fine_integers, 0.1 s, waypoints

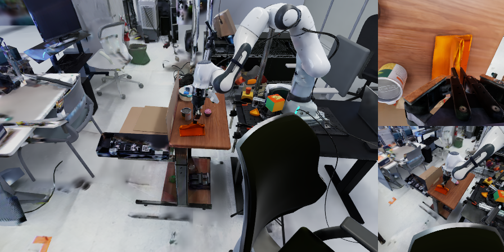R 613 209 76, 11 17 -98, -22 96 14, 9. Camera 545 1175 827, 8 -77 -63, -99 -11 0
61297,20949,7551,-3273,29887,2349,881

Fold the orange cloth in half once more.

62041,18249,5698,-2627,29728,5653,27
